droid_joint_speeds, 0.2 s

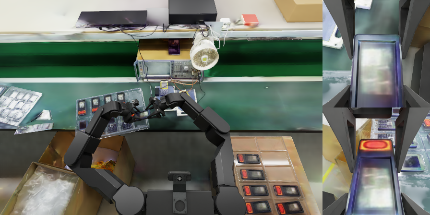R joints -86 2 73 -50 -92 58 48, 488 165 900, -23 85 -48, 96 26 0, 53. L joints 80 -54 -63 83 101 -45 -70, 475 215 898, 18 -70 -69, -97 -26 0, 53. Camera -123 48 1860, 56 3 -83, 2 -100 -3

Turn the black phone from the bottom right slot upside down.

[0.01, 0.00, 0.00, 0.00, 0.01, 0.00, -0.01, 0.58, 0.00, 0.00, 0.00, 0.00, -0.01, -0.02, -0.01, 0.36]
